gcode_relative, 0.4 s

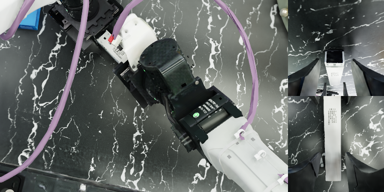R 281 26 46, 39 58 -72, 83 -56 0, 44. L 339 113 21, -6 -10 -99, 84 -54 1, 52. Camera 143 -9 767, 13 3 -99, 22 -98 0

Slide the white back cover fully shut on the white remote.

T1 G91 G1 X0.6 Y0.8 Z-11.7 A0.0 B-0.1 C1.1 S44.2
T2 G91 G1 X0.0 Y0.0 Z0.0 A0.0 B0.0 C0.0 S52.3
